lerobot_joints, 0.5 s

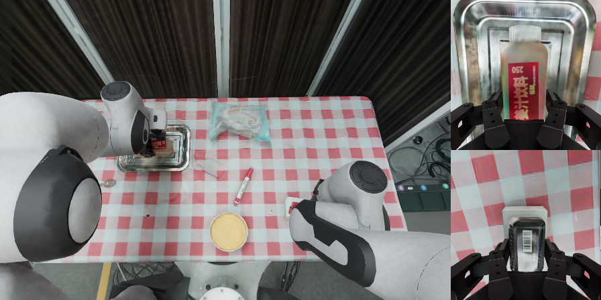R joints 9 -4 -6 -163 -1 159 50, 362 -229 82, -1 0 -100, -100 2 1, 44. L joints 1 22 6 -134 -6 156 47, 508 328 38, 0 0 -100, -98 -19 0, 53. Camera 182 8 884, 38 7 -92, 15 -99 -1
{"right_j1.pos": 8.7, "right_j2.pos": -3.6, "right_j3.pos": -5.7, "right_j4.pos": -162.8, "right_j5.pos": -0.8, "right_j6.pos": 159.0, "right_j7.pos": 49.8, "right_grip.pos": 51, "left_j1.pos": 1.4, "left_j2.pos": 21.8, "left_j3.pos": 6.4, "left_j4.pos": -134.0, "left_j5.pos": -5.8, "left_j6.pos": 155.7, "left_j7.pos": 46.7, "left_grip.pos": 63}

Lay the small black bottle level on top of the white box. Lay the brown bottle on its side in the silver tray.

{"right_j1.pos": 8.5, "right_j2.pos": -3.8, "right_j3.pos": -5.4, "right_j4.pos": -163.0, "right_j5.pos": -0.8, "right_j6.pos": 159.0, "right_j7.pos": 49.8, "right_grip.pos": 85, "left_j1.pos": 1.4, "left_j2.pos": 21.6, "left_j3.pos": 6.4, "left_j4.pos": -134.3, "left_j5.pos": -5.8, "left_j6.pos": 155.7, "left_j7.pos": 46.7, "left_grip.pos": 97}
